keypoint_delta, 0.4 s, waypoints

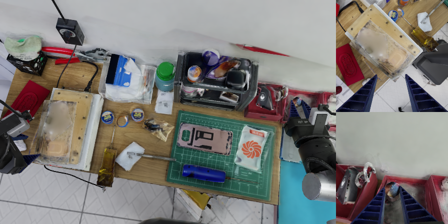R 395 914 288, -5 34 94, 100 1 5, 29. L -347 788 133, 34 91 25, 61 0 -79, 57. Camera 961, 0 96 27, 100 0 0

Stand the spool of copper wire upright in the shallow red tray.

R500505503507499501493499500 L500500500503500496498500504
